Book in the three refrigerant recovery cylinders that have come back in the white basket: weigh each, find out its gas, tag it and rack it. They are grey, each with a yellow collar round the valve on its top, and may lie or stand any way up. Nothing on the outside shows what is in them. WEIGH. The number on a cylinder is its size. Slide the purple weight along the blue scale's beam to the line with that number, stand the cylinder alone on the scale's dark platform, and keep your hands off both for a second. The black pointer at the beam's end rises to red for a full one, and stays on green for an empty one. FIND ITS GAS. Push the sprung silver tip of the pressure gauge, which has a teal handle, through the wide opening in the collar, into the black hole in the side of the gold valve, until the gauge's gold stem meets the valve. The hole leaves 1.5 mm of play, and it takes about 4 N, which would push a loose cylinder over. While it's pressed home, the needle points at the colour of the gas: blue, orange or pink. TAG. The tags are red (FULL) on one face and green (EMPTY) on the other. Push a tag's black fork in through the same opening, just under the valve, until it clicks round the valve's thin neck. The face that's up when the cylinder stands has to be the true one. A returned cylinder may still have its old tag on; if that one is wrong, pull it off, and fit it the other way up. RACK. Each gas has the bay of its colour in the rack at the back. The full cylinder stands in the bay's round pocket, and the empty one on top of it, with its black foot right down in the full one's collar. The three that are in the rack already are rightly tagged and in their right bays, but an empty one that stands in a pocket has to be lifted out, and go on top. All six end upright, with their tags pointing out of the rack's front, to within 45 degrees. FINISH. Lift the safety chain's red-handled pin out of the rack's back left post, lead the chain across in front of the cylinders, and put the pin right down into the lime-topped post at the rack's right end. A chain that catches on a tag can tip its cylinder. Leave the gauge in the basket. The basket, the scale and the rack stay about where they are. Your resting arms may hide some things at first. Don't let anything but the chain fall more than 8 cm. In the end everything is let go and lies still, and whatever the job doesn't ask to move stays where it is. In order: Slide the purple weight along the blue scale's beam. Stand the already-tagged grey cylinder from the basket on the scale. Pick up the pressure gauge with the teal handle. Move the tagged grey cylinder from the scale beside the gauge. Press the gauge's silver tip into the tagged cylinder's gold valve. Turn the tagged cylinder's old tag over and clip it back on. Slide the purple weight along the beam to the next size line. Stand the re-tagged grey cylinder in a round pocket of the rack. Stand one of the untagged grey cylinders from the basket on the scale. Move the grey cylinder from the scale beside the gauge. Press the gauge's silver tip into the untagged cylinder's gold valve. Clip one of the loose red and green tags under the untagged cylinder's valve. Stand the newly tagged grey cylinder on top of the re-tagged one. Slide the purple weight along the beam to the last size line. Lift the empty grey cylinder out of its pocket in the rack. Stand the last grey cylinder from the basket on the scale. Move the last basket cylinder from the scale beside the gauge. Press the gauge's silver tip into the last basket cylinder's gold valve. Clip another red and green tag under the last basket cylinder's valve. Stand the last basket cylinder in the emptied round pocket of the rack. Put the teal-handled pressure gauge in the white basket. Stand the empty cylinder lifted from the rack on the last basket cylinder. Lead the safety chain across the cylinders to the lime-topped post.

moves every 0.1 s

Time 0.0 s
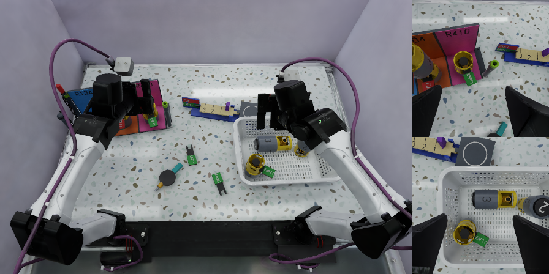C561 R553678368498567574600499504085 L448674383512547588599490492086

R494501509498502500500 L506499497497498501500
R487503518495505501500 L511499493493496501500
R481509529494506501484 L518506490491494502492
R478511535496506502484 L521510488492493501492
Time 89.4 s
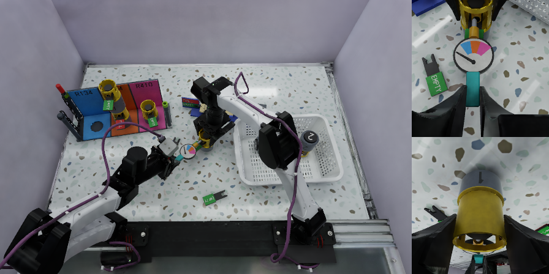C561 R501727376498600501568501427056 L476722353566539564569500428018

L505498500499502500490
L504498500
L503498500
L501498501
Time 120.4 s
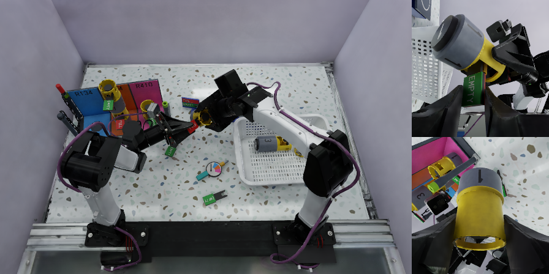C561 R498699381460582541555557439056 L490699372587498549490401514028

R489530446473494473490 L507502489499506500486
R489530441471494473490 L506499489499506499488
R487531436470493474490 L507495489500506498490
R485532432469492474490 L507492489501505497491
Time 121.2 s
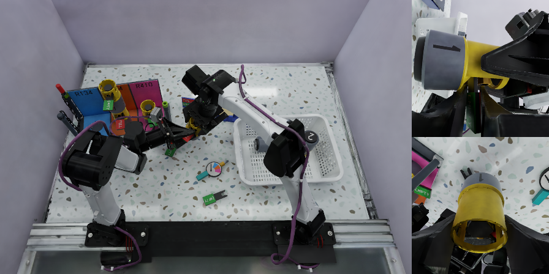C561 R491706376488597519567523429056 L491705369590505544496402519018

R499532436477495483490 L503480500504500494500
R500528436480495486490 L503477500506500494500
R500523439481494488490 L503472503508499493500
R500519441482493489490 L502469505509498493500
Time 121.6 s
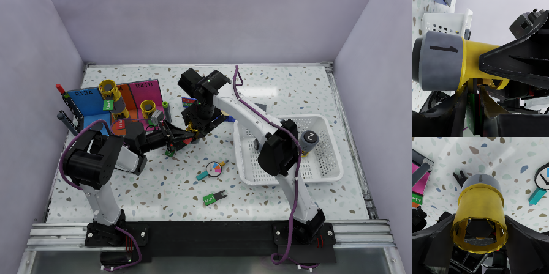C561 R491709375492598516566518427056 L491707368590507542497403523017

R500519442482493489490 L502469505509497493500
R500519442482493489490 L502469505509497493500
R499518442482493489490 L502469506510497493500
R499518442482493490490 L502469506510497493500
R499518442482493490490 L502468506510497493500
R499518442482493490490 L502468506510497493500
R499518442482493490490 L502468506510497493500
R499518442482493490490 L502468506510497493500
R499518442482493490490 L502468506510497493500
R499517443482493490490 L502468506510497493500
R499517443483492490490 L502468506510497493500
R499517443483492490490 L502468507510497492500
R499517443483492490490 L502468506510497492500
R500500500500500500490 L500500500500500500500
hold
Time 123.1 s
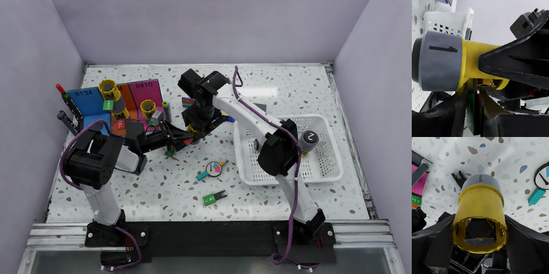C561 R491710375492598516566517427056 L491708368591508542498403523017

R499500498
R499500496 L501498499
R499500495 L501498499
R500500494 L501498498
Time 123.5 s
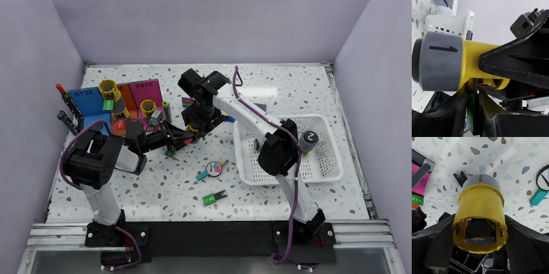C561 R491710375491598517566518427056 L491708368590508543499402522016

R500500494 L501497498
R500500494 L499497492498501498504
R500500494 L496496487498502498500
R500500494 L490494474498502498523
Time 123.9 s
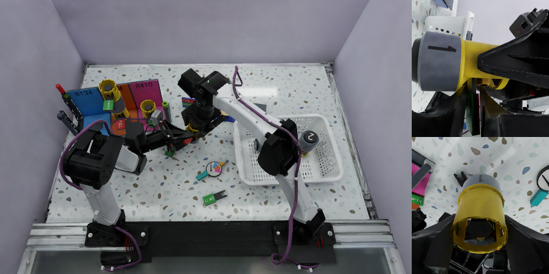C561 R490710375491598516566518427056 L490708368590508544499402521021

R500500493 L485493462497502498521
R502499494 L482492450497503498528
R514501496500501493490 L480490448497504498514
R523502504501504491490 L486490456501505501509
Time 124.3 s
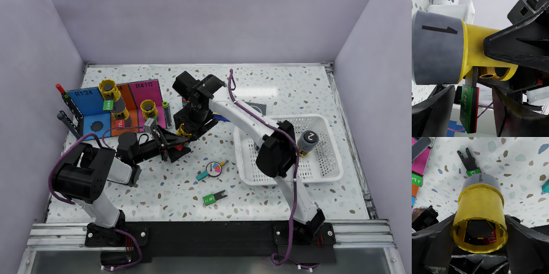C561 R482709371481597513568522430056 L486706358588509546498402521051

R529503509502505489490 L490493465503506504500
R530503509502504488490 L493498472505506508500
R528503507502504489490 L494505473504506510500
R525503507502503490490 L495508471504506512500
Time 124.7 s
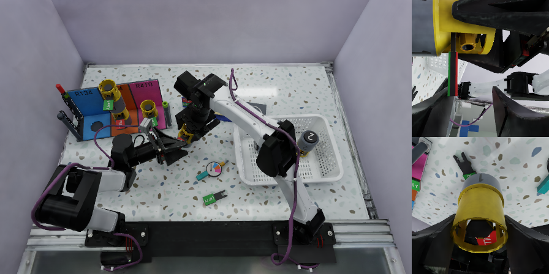C561 R485709371484598512567520428056 L484702354588510546505401512051

R519501506503502492490 L495510470504506513500
R512500503503501494490 L495511470504506514505
R505499501502500497490 L495512471504506515505
R501498499 L496513472504506515507
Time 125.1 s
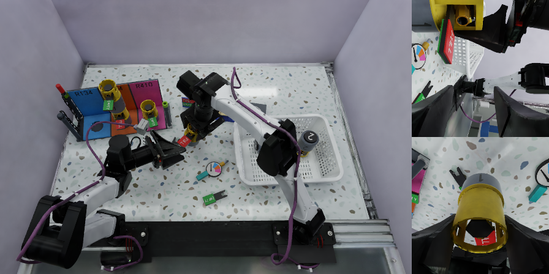C561 R490710373491599514566516427056 L482702349586518547520402501056

R498497499 L497511473505507515500
R497497499 L498507473507507516506
R497497499 L497505473508508517500
R498497499 L497504471509508518506
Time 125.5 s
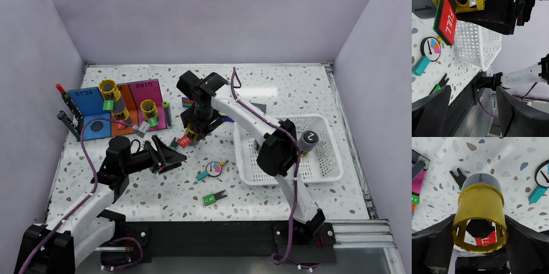C561 R490710373492599515566516427056 L482703343584528546536407490062

R498497500 L497505471510509519500
R497499490 L497507470510509520505
R496501480500499500490 L496507471510509521500
R494508467501499494490 L495507472511509521506
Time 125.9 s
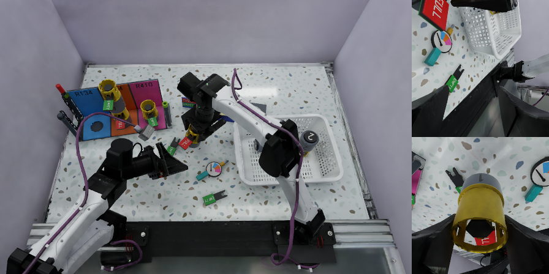C561 R491711370493599514567515427056 L481702336581538545553419474067

R488512460502499490490 L494506474511510521500
R485520461503499487490 L494506477511510520506
R490528464502500485490 L495506480510509518500
R499530474501502485490 L496505484508507514500
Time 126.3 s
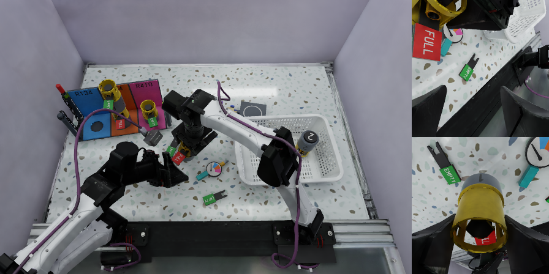C561 R484712358499598517571513431056 L480703330576549543565436459073

R506534485501503484490 L496504486508506512500
R509537492500504485490 L497501488507506510500
R509540495500503485490 L498498490507506509500
R508542495499502485490 L499497491506505506500
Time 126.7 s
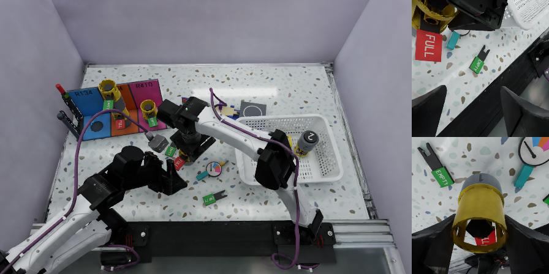C561 R485715355506598520570510429056 L479704327571555544570449450073

R507538494498501487490 L499497490507507508506
R507532495498501489490 L500498489509508510506
R508526496498501490490 L501496490507508508505
R508524497498501491490 L501496491509508510500
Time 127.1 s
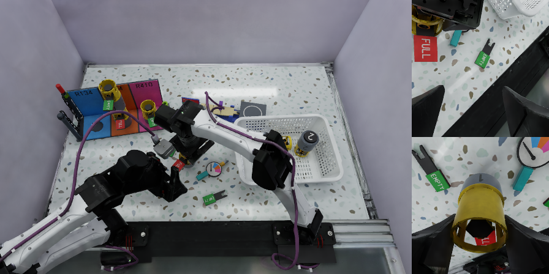C561 R484717355509598520570509429056 L479704324568559544571463440079

R508524497498500491490 L499498492510508512500
R508524497497500491490 L500499491512510514500
R507522497497500492490 L499500493513511516500
R506516497498500494490 L498501497513510516500
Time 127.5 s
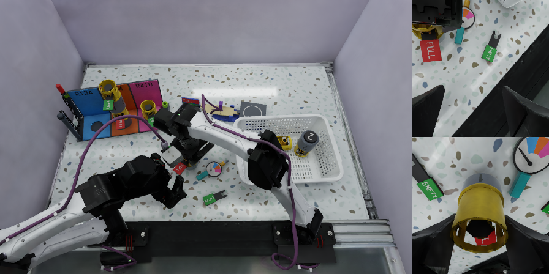C561 R486723354515597518570503429056 L479703322564563545567483428079

R504506497499500497490 L498501498514510516500
R502498499 L499500499509507511500
R501495500 L499500500505504506500
R500495500
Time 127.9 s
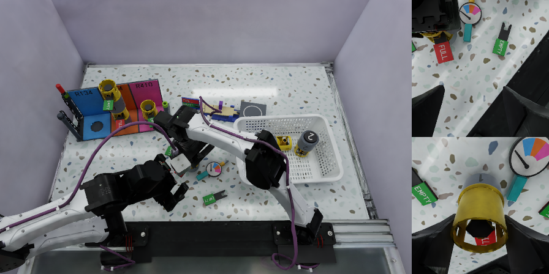C561 R486725354517597518570501429056 L478703322558566547563501422079

R500495500
R500495501 L503499497497500497500
R499495501 L504498496497500496500
R499495501 L504498496496500496500
R499496501 L504499496497500496500
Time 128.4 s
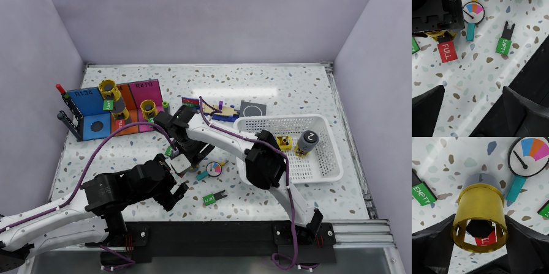C561 R487725354517597517570500429056 L478703322557567548562502422079

R499496501 L503500497497500497500
R499496501 L503499497497500497500
R499496501 L503500498
R499496501 L502500499
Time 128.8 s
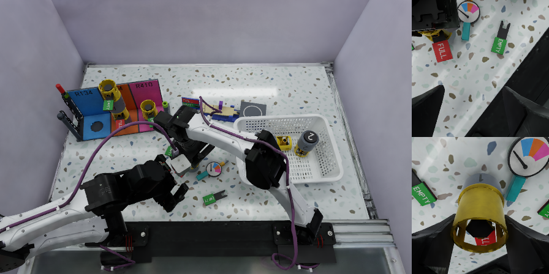C561 R487725354517597517570500429056 L478704321559567545562499421079

R499496501
R499496501
R499496501
R499497501 L500499502
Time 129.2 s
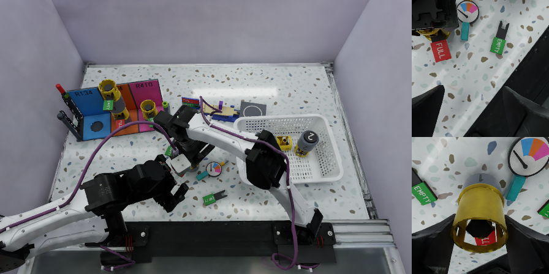C561 R487724354517597518570501429056 L478704321559567545562498422079

R499498501
hold
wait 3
R500505502
R500509503500500502490
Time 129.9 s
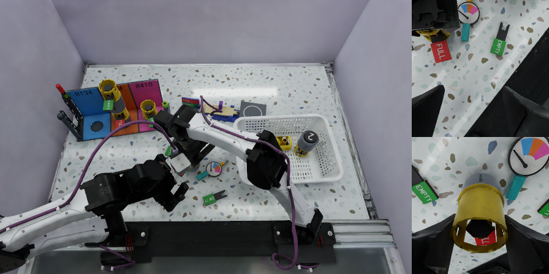C561 R487724354516597518570501429056 L479703321559567546563498422079

R500512503
R500515502
R498512502500500503490
R498509503
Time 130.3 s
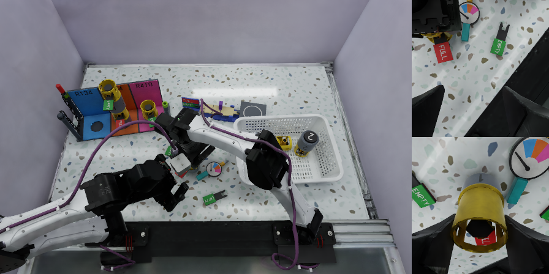C561 R487727353516597518570502429056 L479703321559567546563498422079

R498506503
R498503503
R499503502
R500504501
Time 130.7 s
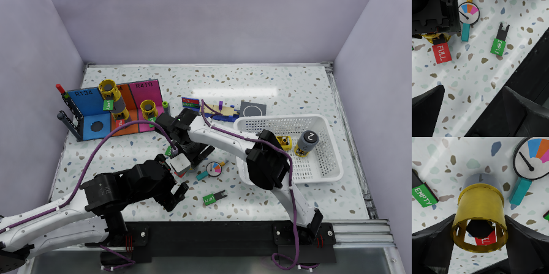C561 R486727354514597519570504429056 L479703321559566546563498422079

R501504500499500501521
R501504500499500501520
R501503500499500500518
R501505500
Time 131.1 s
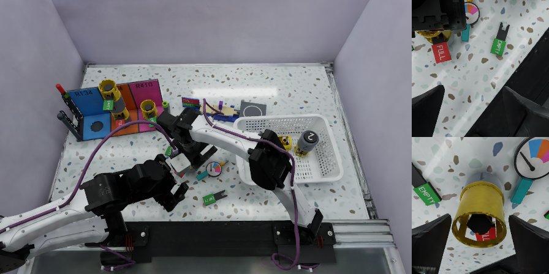C561 R486726355513597520570506428075 L478703322559566546562498422079

R501508498
R501509498
R501509498
R501496498
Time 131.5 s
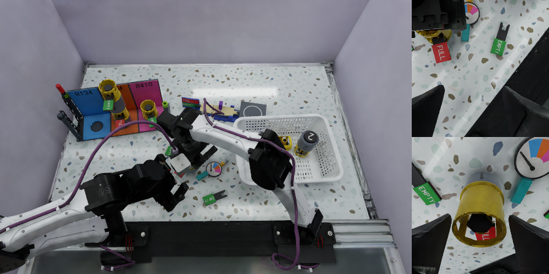C561 R486726354512597520570506429075 L478703322559566546562498422079

R501483498
R501471499499500498505
R502463498499500498505
R507471499502495494500
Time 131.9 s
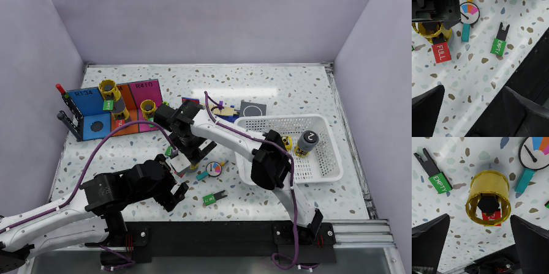C561 R484716356509597522570510429079 L478703322559566546562498422079

R511482499504490490500
R519493512508485486495 L499503510501498501500
R524496527512483485495 L498505521501495501500
R521497529512485487500 L499505522501495501500
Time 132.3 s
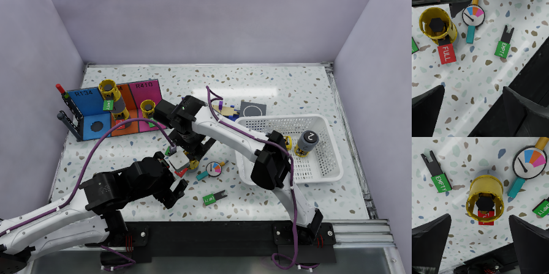C561 R488712358513595528578507438075 L477703325557566549566499425079

R521496537512486489493 L500511525501497501500
R523495544513486490494 L503519526500499501500
R524494548514486491495 L503523530500499501500
R525494551515485491493 L504526532
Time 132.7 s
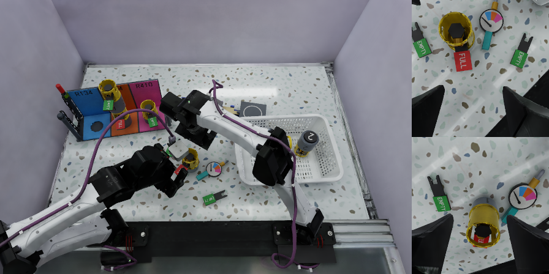C561 R493713367516592535585505447069 L476706333553566552570500429079

R523489552516485492493 L508524532501501500500
R519483549516486495495 L509521529502501499500
R518480550517487496493 L512517525503501498500
R519481551516487495493 L514514522503501498500
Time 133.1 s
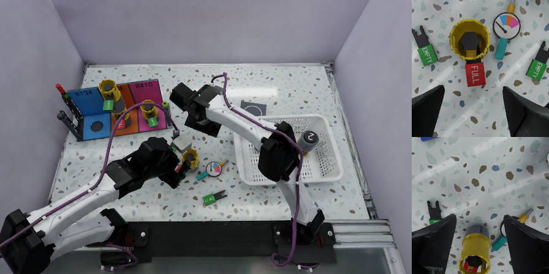C561 R501714380517588545592503460059 L477715343550568553572501430079

R515483544515489496495 L513512517502501498500
R515484546515488495493 L509508511
R517485547515488495494 L505505505
R511483537514491497495 L503503501
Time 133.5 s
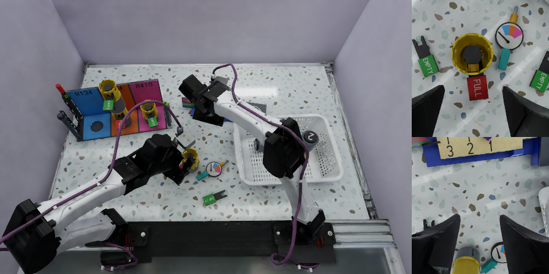C561 R506715391515584552596501471051 L480716347551566554572502430079

R511482537514492497493 L502505499
R510481535514492498493 L501506498
R511483540513493498489 L500506498
R516484545513494498493 L500506498
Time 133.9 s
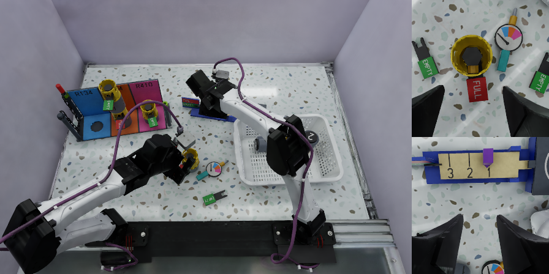C561 R510715399513580558598499479041 L480716347552566554571501430079

R511483537511497500495 L500505498
R509488535509498500500 L500503499
R505493530507498501500
R503496530506499501500
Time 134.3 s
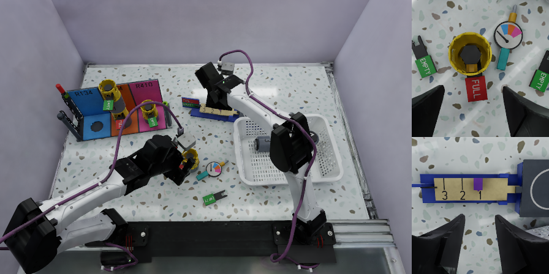C561 R515714407513577562598498481038 L480717346552567554571501430079

R501497528505499502500
R499501526505500502500
R496504521504499502500
R495503520504499502500
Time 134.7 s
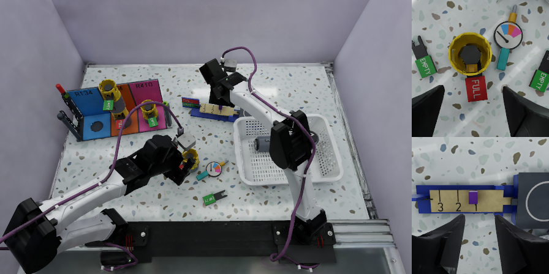C561 R518715411514577562598498481038 L480717346552567554571501430079

R494503519504500503500
R495502519505500503500
R494502517505500503500
R494502516505500503500
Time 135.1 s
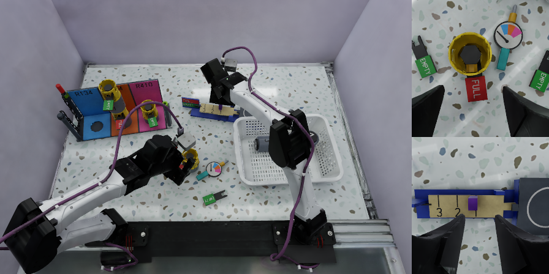C561 R518717414513577563598498481038 L480717346552567554571501430079

R494505514504500502500
R494506512504500502500
R495506510503500502500
R495505509503501502500
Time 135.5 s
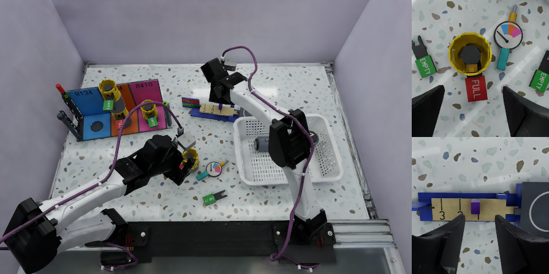C561 R517716415512576564598500482038 L480717346552567554571501430079

R496505508
R496506507
R496505507
R497505506
